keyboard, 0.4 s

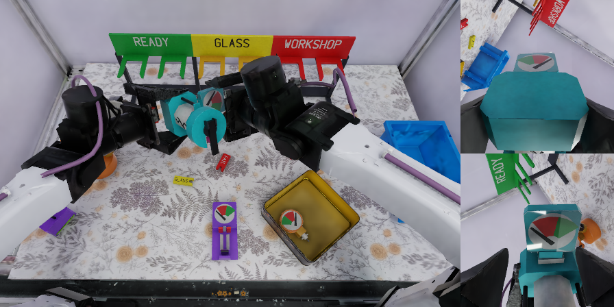R -25 440 377, -40 53 75, 13 84 -52, 73. L -94 453 360, 64 33 70, -10 -86 49, 82. Camera 708, 0 87 50, 100 -1 0

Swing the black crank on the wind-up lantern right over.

R> d22 r22 s24 i7 q3 j1 L> d1 f1 s1 x41
